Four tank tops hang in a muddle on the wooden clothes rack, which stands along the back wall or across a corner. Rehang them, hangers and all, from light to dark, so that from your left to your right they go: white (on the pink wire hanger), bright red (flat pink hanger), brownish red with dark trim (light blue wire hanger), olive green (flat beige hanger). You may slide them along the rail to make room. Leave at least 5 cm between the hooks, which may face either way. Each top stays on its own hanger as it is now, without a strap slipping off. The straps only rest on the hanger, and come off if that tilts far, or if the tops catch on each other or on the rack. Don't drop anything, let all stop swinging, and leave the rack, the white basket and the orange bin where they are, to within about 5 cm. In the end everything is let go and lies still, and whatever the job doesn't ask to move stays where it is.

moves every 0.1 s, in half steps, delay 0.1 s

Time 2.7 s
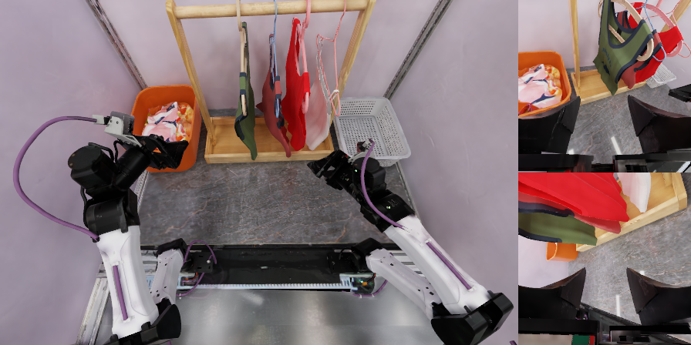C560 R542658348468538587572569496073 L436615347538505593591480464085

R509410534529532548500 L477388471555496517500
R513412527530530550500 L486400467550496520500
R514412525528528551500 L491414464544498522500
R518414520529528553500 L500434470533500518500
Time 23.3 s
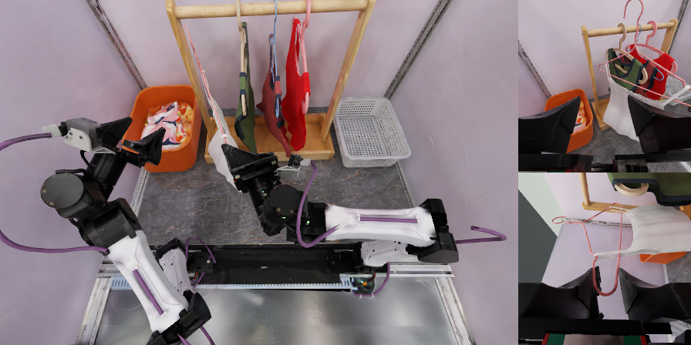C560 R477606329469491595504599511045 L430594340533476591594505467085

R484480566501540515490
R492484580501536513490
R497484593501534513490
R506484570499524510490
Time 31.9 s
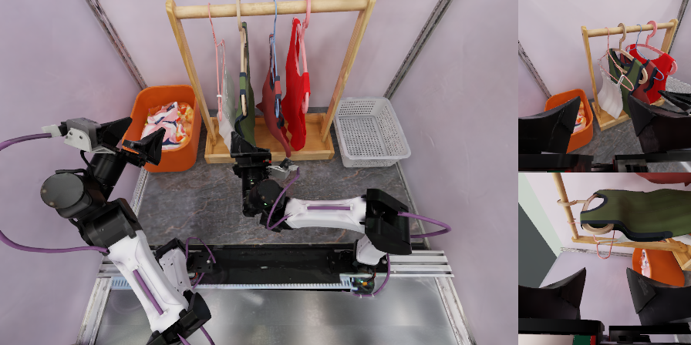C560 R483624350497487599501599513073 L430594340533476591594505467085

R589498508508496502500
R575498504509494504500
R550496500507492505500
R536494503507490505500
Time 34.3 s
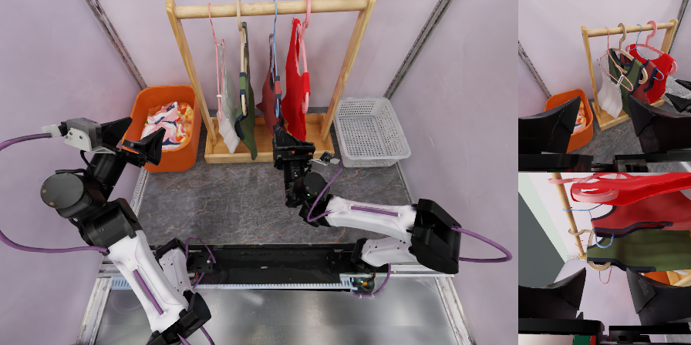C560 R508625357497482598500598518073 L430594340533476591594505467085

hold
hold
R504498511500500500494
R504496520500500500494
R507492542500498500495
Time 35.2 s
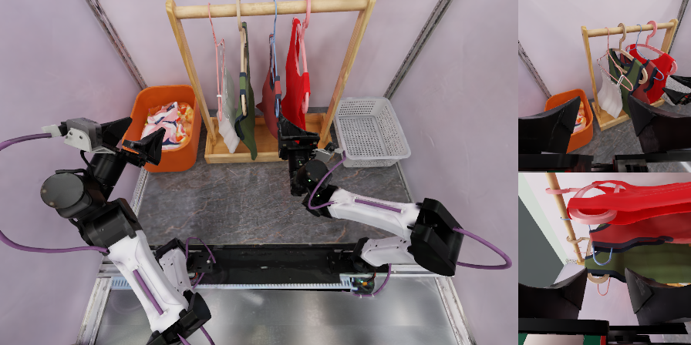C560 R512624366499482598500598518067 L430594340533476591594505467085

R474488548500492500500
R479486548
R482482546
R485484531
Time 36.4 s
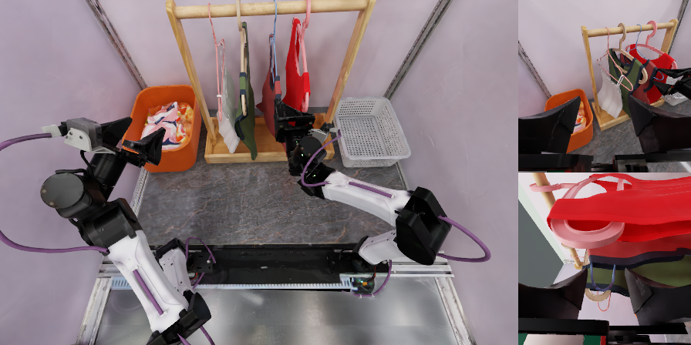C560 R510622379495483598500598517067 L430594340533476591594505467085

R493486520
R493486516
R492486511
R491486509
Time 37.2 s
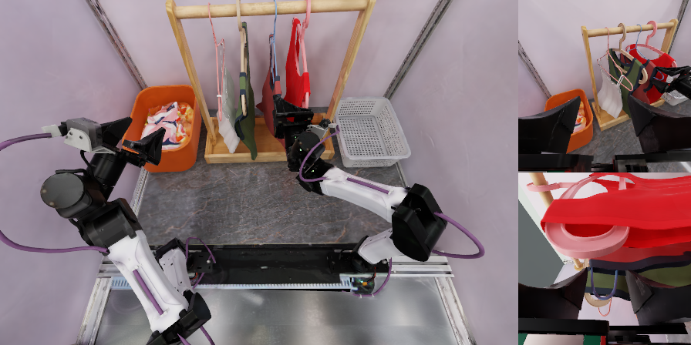C560 R509621381494483598500598517067 L430594340533476591594505467085

R501492502
R502492499
R502494499
hold
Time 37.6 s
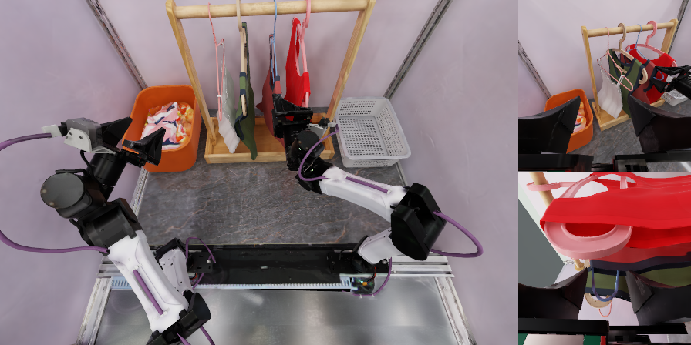C560 R508620382494482598500598518067 L430594340533476591594505467085

hold
R504496500501502502494
R509496500501502502494
R509496500500502500460
R507498501500502500460
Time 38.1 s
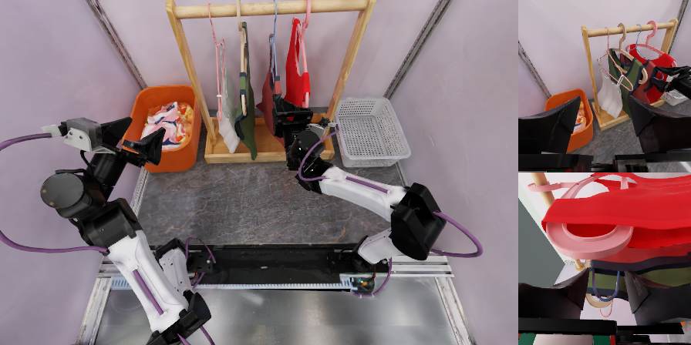C560 R509620382495482598499598518057 L430594340533476591594505467085

R506498499500502500460
R506498499500502500460
R506498499500502500460
R507498501500502500460
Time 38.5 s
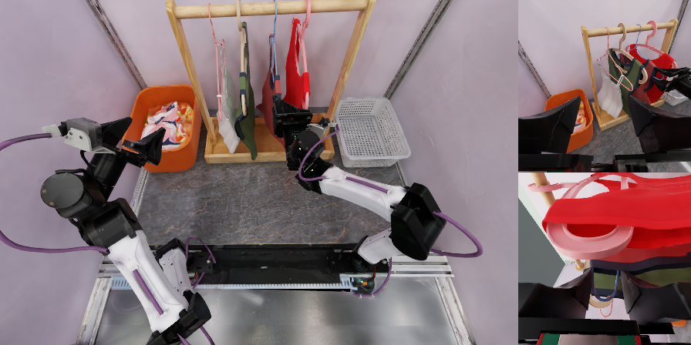C560 R509620382495482598499598518048 L430594340533476591594505467085

R507494496
R507488492
R506480490
R506472485
R506464483
R505458479
R505452477
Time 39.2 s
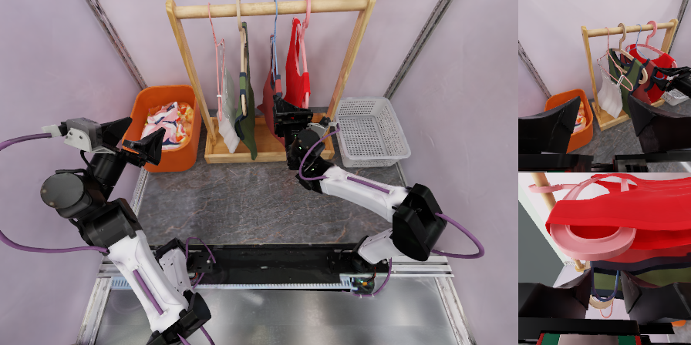C560 R509619382496483598500599517048 L430594340533476591594505467085

R505446477
R502442474
R501438472505496504490
R500434470507496505490
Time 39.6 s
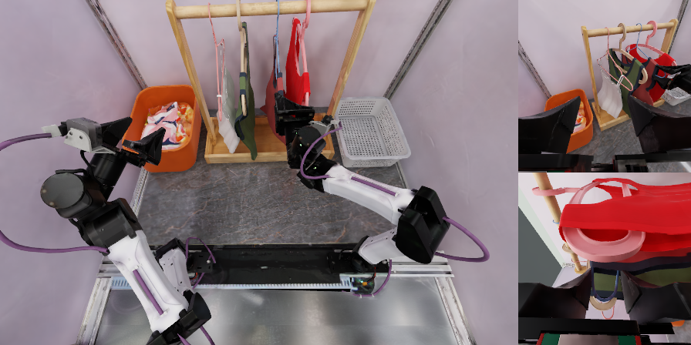C560 R510617381498485599502599515048 L430594340533476591594505467085

R501430468507494505490
R500428466509494509490
R500424463511494508490
R500426466512494509490
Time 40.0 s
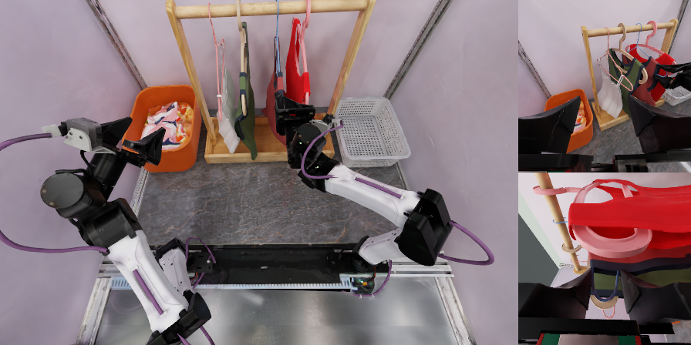C560 R510616380498488599504599512048 L430594340533476591594505467085

R500432470513494511490
R502438474512494509490
R504442477512494509490
R504442477512494509490
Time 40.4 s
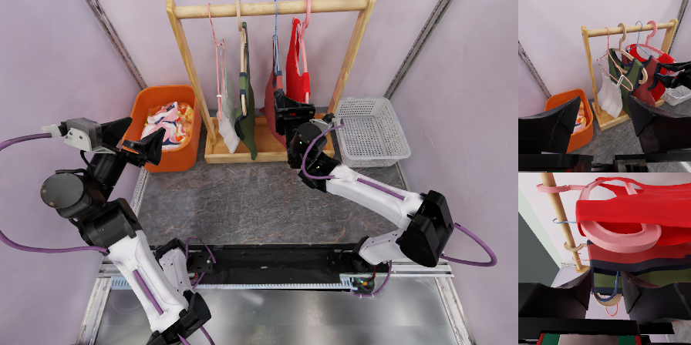C560 R510614379497488599504599512048 L430594340533476591594505467085

R504442477512494509490
R504444477512494509490
R501450481512496509490
R500468488508496507490
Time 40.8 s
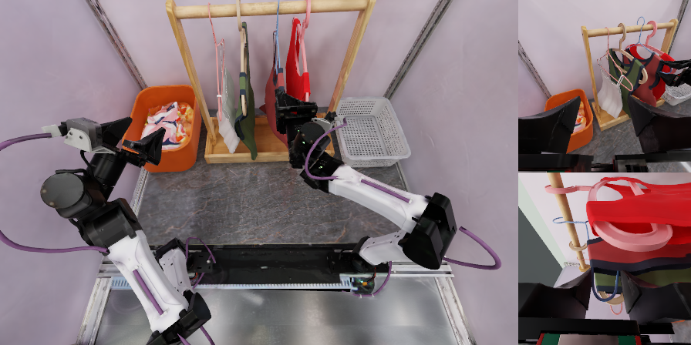C560 R511609377497485599502599515048 L430594340533476591594505467085

R492498498
R487522505
R488528507496498493490
R489528509496500493490
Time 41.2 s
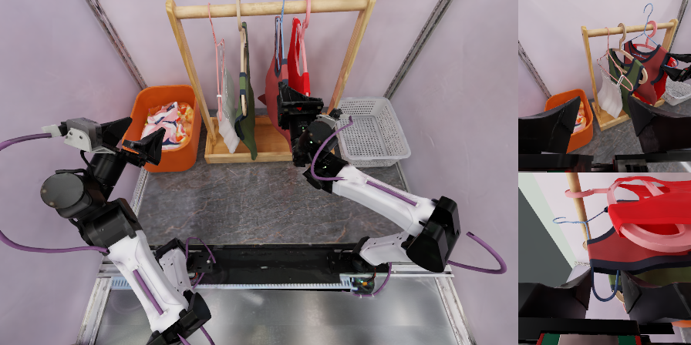C560 R512603375497480598497598520048 L430594340533476591594505467085

R490528508496500493490
R490528508495500496490
R492524507495500496490
R496518505
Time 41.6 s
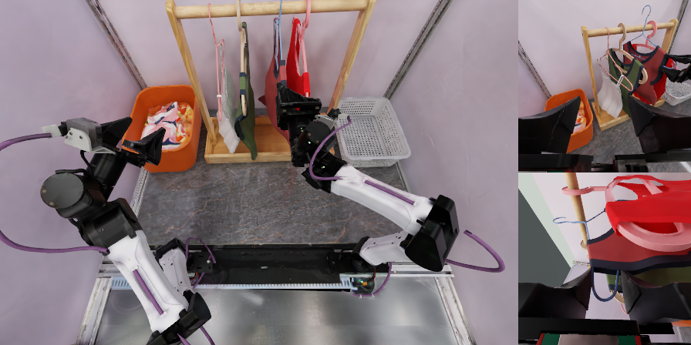C560 R511605376496481598499598519048 L430594340533476591594505467085

R498512501
R500506500
hold
hold
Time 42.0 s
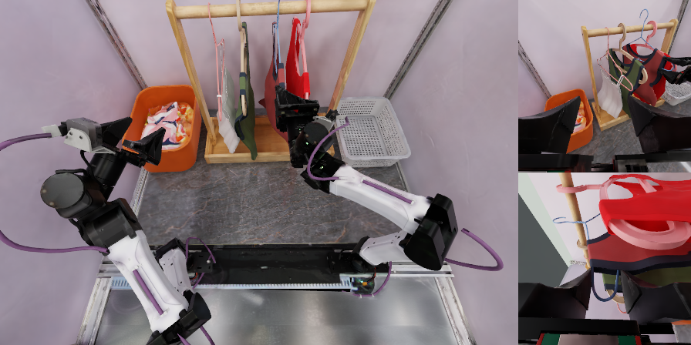C560 R510607376496482598500598518048 L430594340533476591594505467085

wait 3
R503496489
R502492478
R505484451500498500490
R512472427500498500490
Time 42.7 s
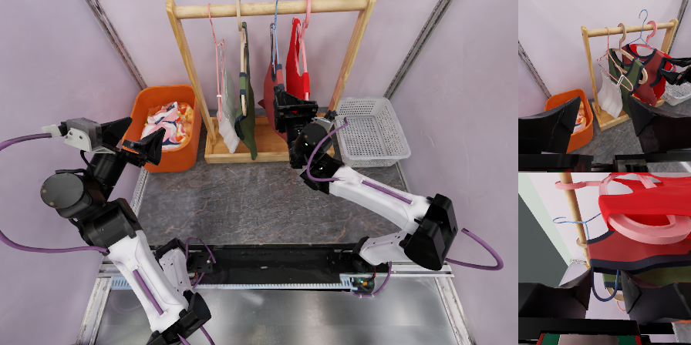C560 R508607375494482598500598518048 L430594340533476591594505467085

R523468435
R537458430502500504490
R542464431500502500490
R535482440498502496490
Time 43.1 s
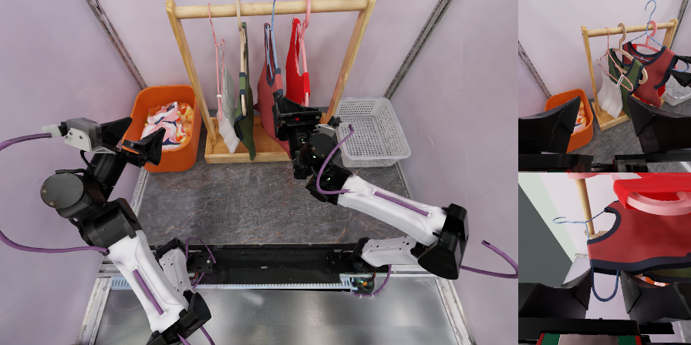C560 R509602364490480598496598519048 L430594340533476591594505467085

R539484433497498495490
R546484434496496493490
R544492446495496491490
R548488442496494493490
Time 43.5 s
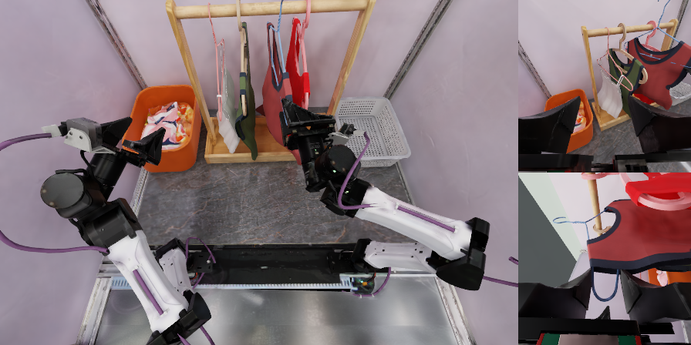C560 R513597353486479597494598520048 L430594340533476591594505467085

R548490442495492491490
R537504455494492489490
R541504450494488489490
R544504448494486489490
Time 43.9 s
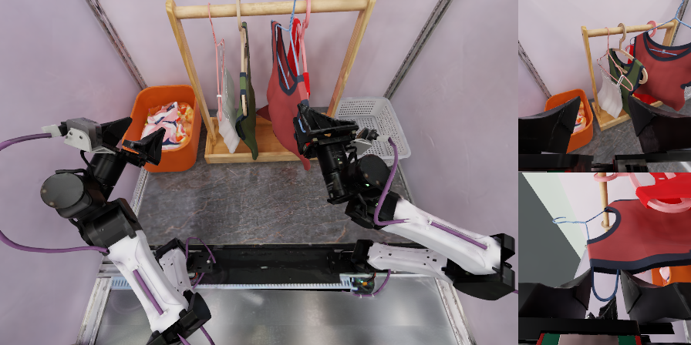C560 R520592344482478596492598521048 L430594340533476591594505467085

R531510453494486489490
R535506447495480491490
R538506445495476491490
R525512459494480489490
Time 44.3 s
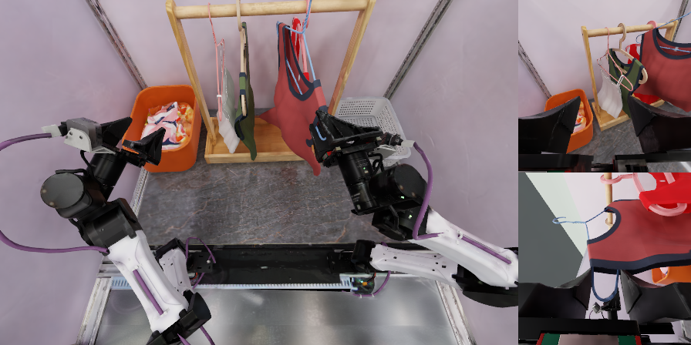C560 R528590336476478595492598520048 L430594340533476591594505467085

R535508451495476491490
R539504447494472494490
R529504457495476496490
R537498450496476497490
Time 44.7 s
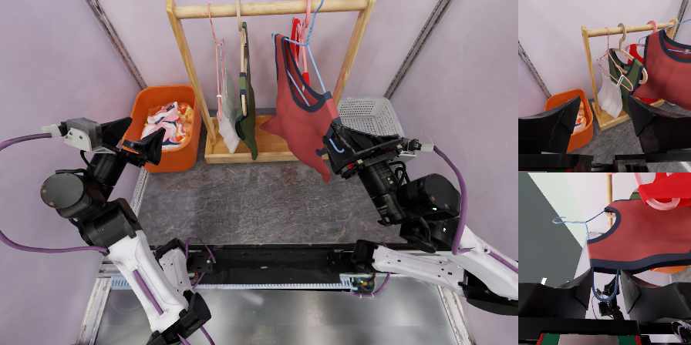C560 R534590328464480591492598519048 L430594340533476591594505467085

R542496440497474499490
R537498447496476497490
R548494437497478499490
R549494432496478502490
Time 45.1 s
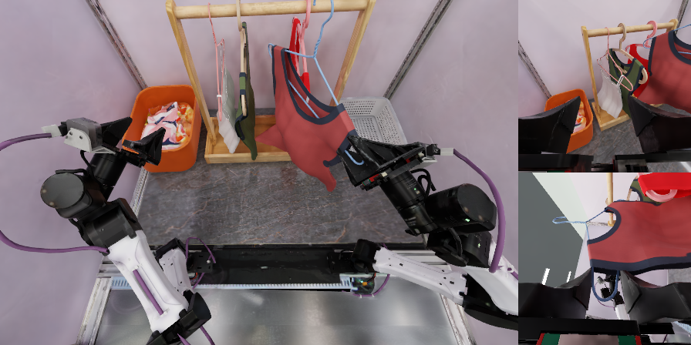C560 R541590320455480587491598518048 L430594340533476591594505467085

R548498426496478500490
R555496422496482502490
R559494420496488502490
R558498418496490500490
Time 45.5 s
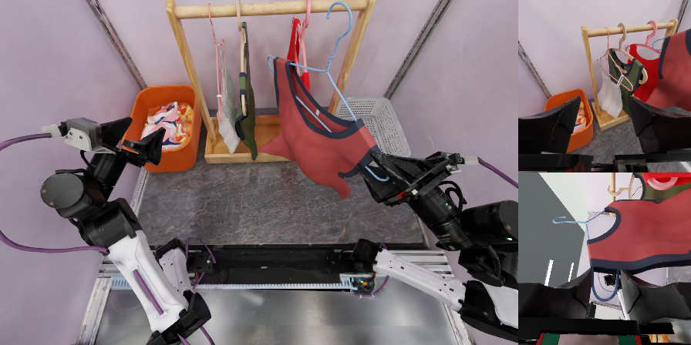C560 R549590310447480583490598517048 L430594340533476591594505467085

R536500432496486500490
R533502432496490500490
R539502435496500500490
R552498428496508500490
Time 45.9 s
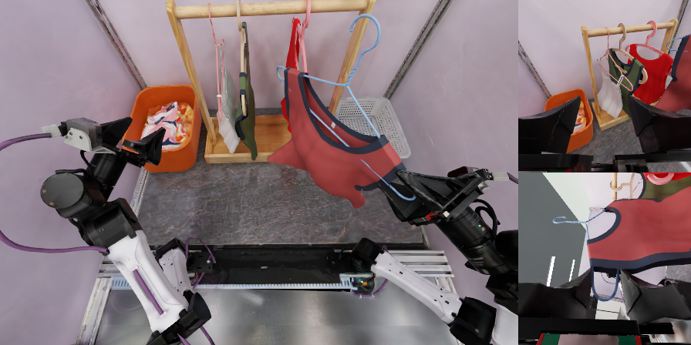C560 R555590300444481581490598516048 L430594340533476591594505467085

R554492432499522503490
R545494441500532504490
R529502470497544504490
R519508489495548503490
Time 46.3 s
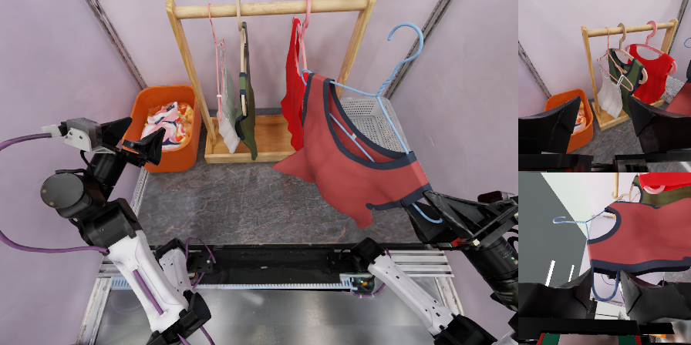C560 R563589291455480587492598519048 L430594340533476591594505467085

R518508515496546502490
R522508531499546503490
R525508554502540504490
R530510575505534504490
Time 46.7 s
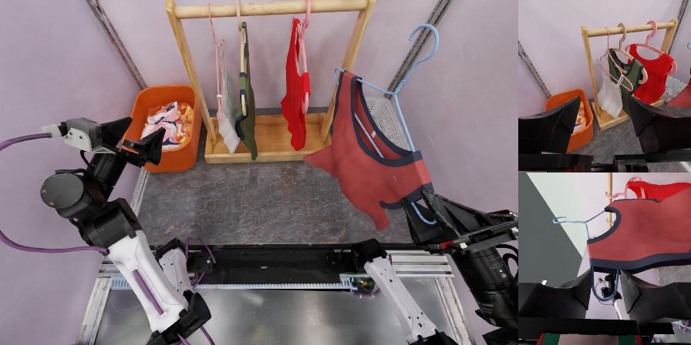C560 R565592294476484596497599516048 L430594340533476591594505467085

R530500570507528505490
R528488571513524507490
R525478571519522506490
R524472560519518506490
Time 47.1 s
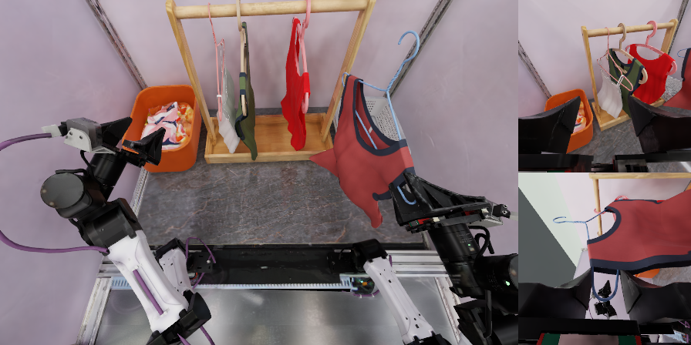C560 R566599306486489598499599511048 L430594340533476591594505467085

R515476565518516504490
R510472563518516504490
R509474566515516503490
R501480564513512502490
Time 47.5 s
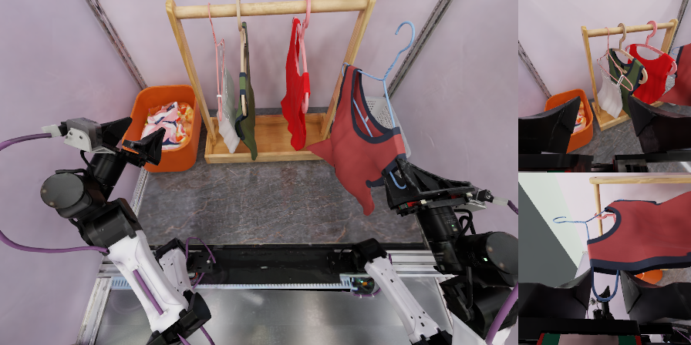C560 R566601315487487598498599513048 L430594340533476591594505467085

R499478553513512502490
R499476544514510504490
R501474536514510504490
R498474529513506502490
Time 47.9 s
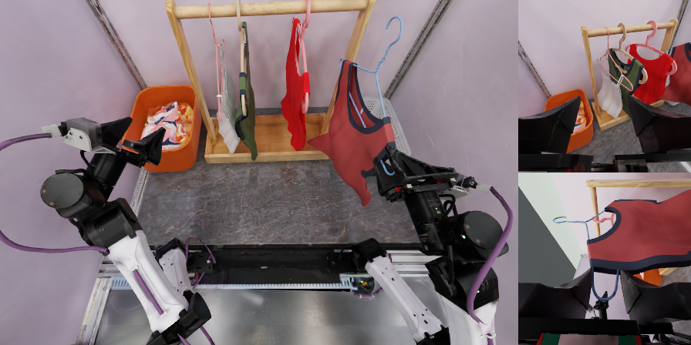C560 R564602323489486598499599514048 L430594340533476591594505467085

R496476523511504503490
R498478522510506501490
R501480522508508502490
R505482525508512502490
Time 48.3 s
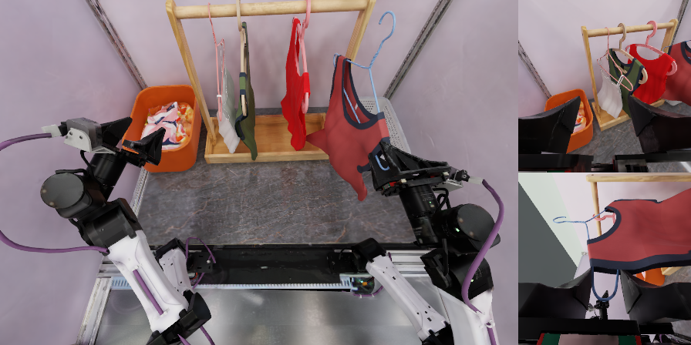C560 R561602325486485598498599515048 L430594340533476591594505467085

R509484525508514502490
R513484520508514502490
R518482515506514503490
R517482511506512503490
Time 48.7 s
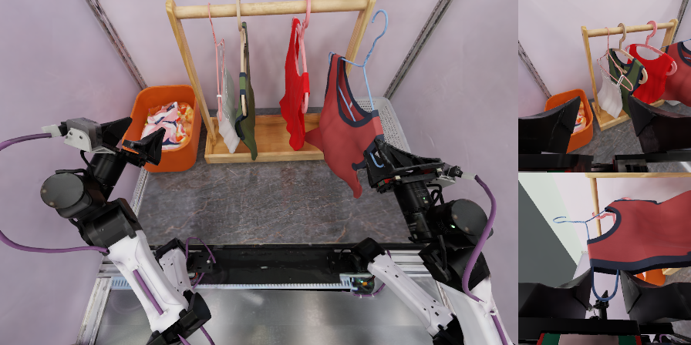C560 R560602327485484598498599516048 L430594340533476591594505467085

R516482509506512503490
R514482508506510503490
R511482508506508503490
R511486508505508502490
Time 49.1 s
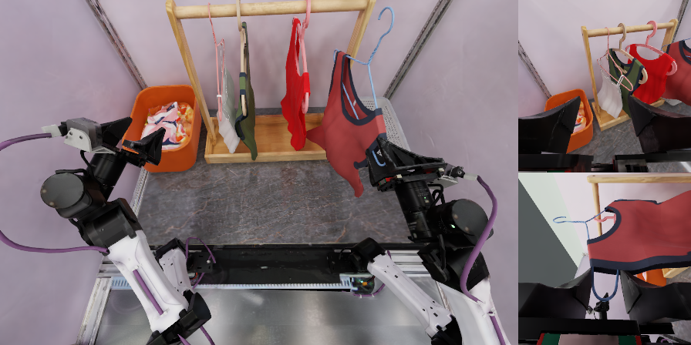C560 R561601328488483598498599517048 L430594340533476591594505467085

R507492505503506501490
R505496502
hold
hold
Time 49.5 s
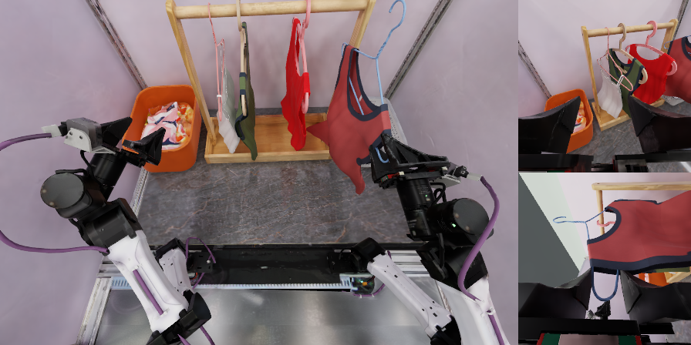C560 R562600329492481598497598519048 L430594340533476591594505467085

hold
R496502497
R497502499
hold
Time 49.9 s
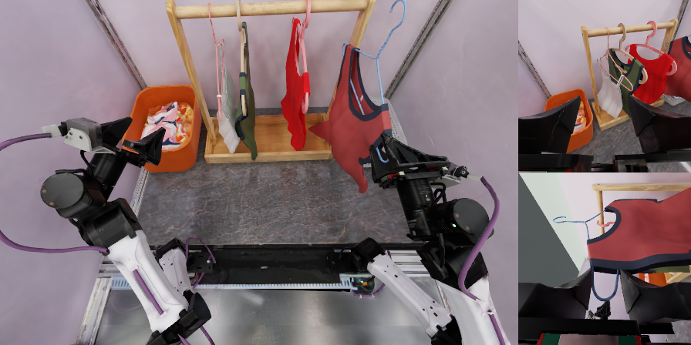C560 R562600329492481598498598519048 L430594340533476591594505467085

hold
hold
hold
hold
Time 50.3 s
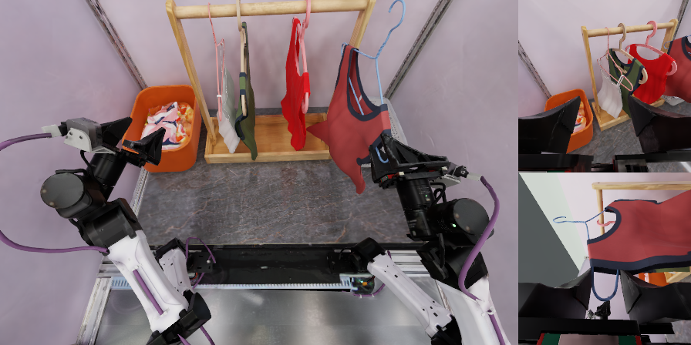C560 R562600328492481598498598519048 L430594340533476591594505467085

hold
hold
hold
hold
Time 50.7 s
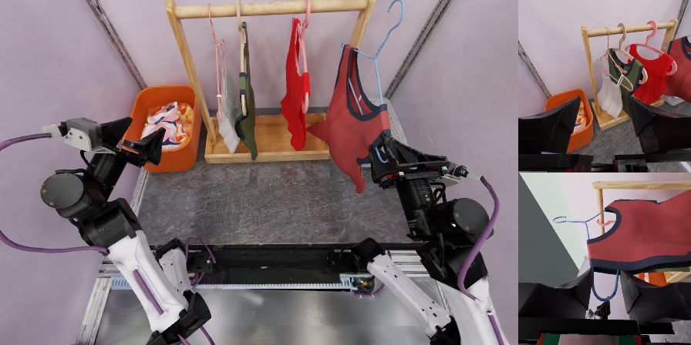C560 R562600328491481598498598519048 L430594340533476591594505467085

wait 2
R494502506
R489504513500498500490
R479508528500496500490
R472510540
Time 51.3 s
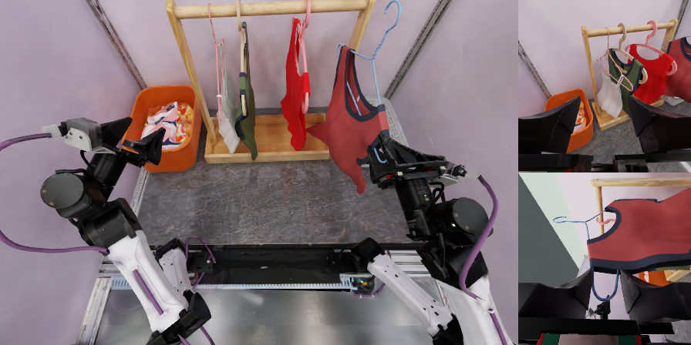C560 R561600329490482598498598518048 L430594340533476591594506467085

R469510551
R465506553
R471498555507500505490
R473492554510502506490
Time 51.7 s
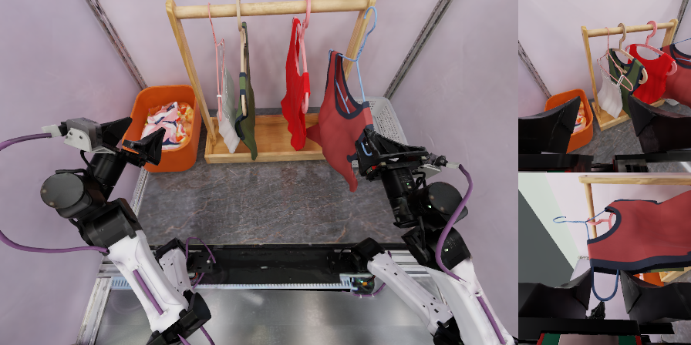C560 R557605337490486599500599514048 L430594340533476591594506467085

R475488557513504507490
R476486561513508507490
R477486563513510507490
R480482563513512507490
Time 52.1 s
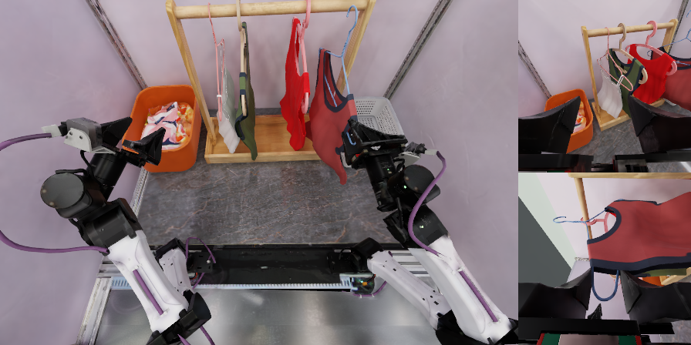C560 R551608348490488599501599513048 L430594340533476591594506467085

R481480561515512506490
R484476554515510506490
R489472538515508506490
R492468527516508505490
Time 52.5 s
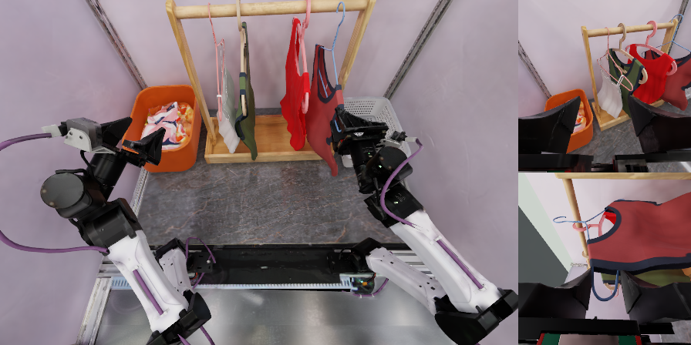C560 R547611360494489599501599511048 L430594340533476591594506467085

R497460520517508506490
R498460517516506505490
R497462515514506504490
R499460510514504504490
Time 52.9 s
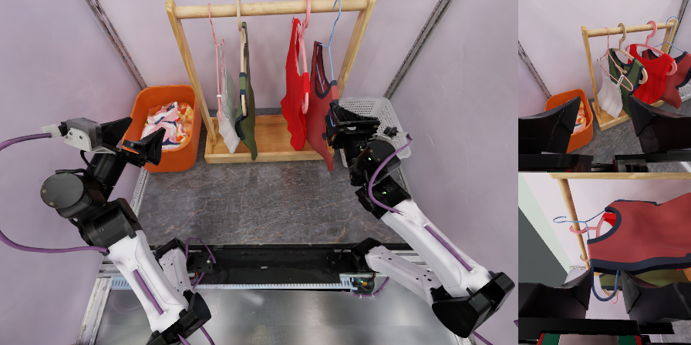C560 R545613365496488599501599512048 L430594340533476591594506467085

R499454503515504506490
R501450502516504505490
R501446502516504505490
R502448504516504505490
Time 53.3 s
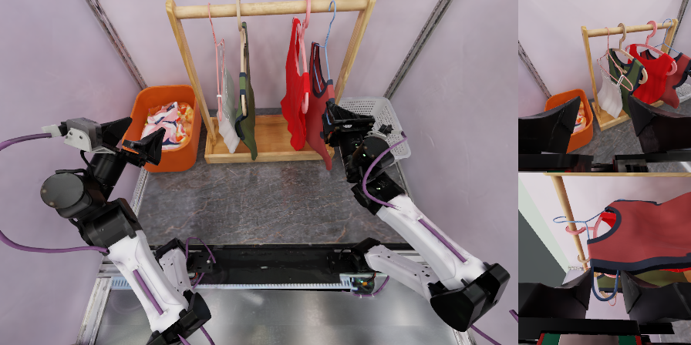C560 R544614368496489599502599511048 L430594340533476591594506467085

R501450502515504506490
R504452495515504506490
R505452493514504504490
R509450491514504504490
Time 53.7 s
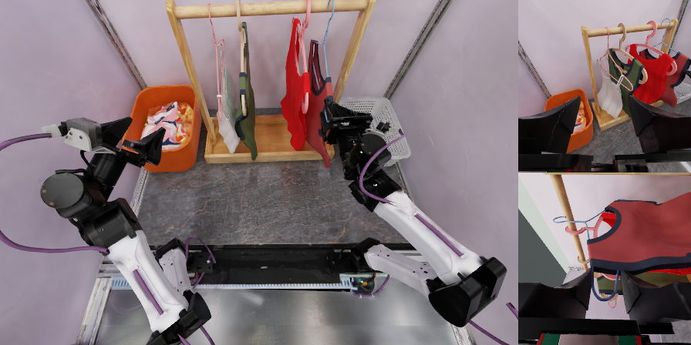C560 R543613370496488599501599512048 L430594340533476591594506467085

R508452489514504504490
R506454490514504504490
R506456490512504505490
R507458492512502505490
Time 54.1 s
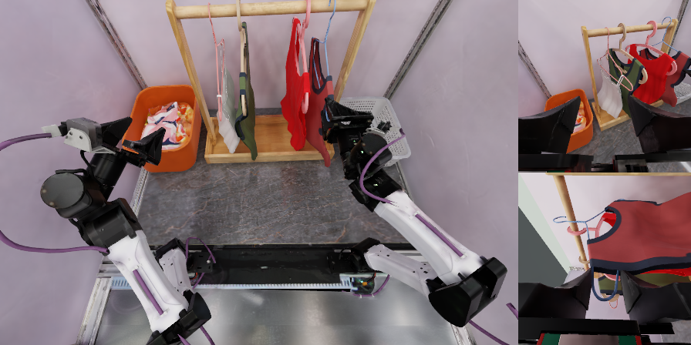C560 R543612370497487599501599513048 L430594340533476591594506467085

R505468493509502504490
R502484495
R500498496
R498504496
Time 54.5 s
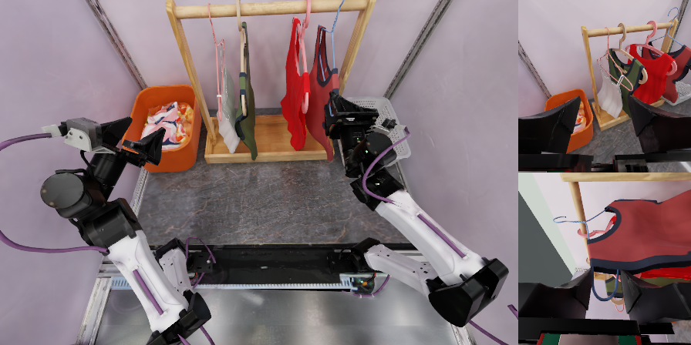C560 R544607369500482598499598518048 L430594340533476591594506467085

R496504497
R498504496
R499504498
R499504498
R500506500
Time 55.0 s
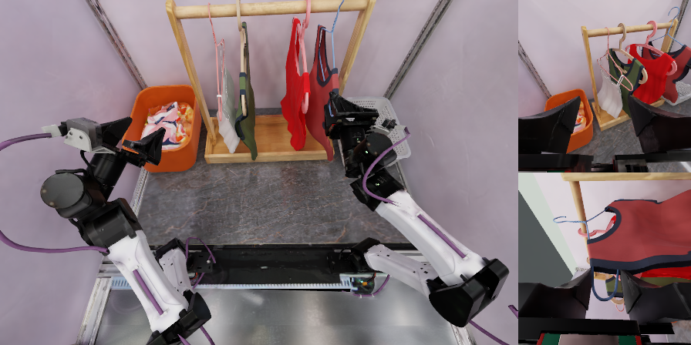C560 R544606369499481598499598519048 L430594340533476591594506467085

R498508501
R498508501
R498508501
R498508501
R498508501
R498508501
R498508501
R498508501
R498508501
R497508511
R497508520
R494512535
R490514549
R492510552
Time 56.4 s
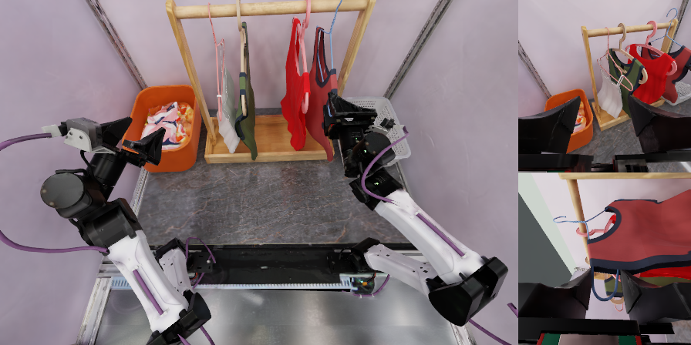C560 R543608370499483599500599517048 L430594340533476591594506467085

R498498547
R503486535510500506490
R504494532507500505490
R504502528507500505490
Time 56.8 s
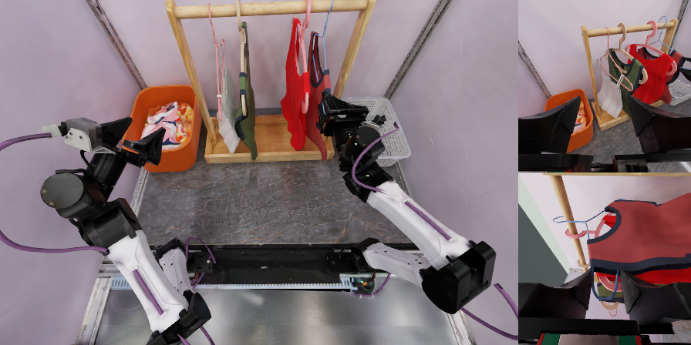C560 R542613376498485599502599515048 L430594340533476591594506467085

R505510525505500504490
R505518522505500504490
R506524519505500504490
R505522518
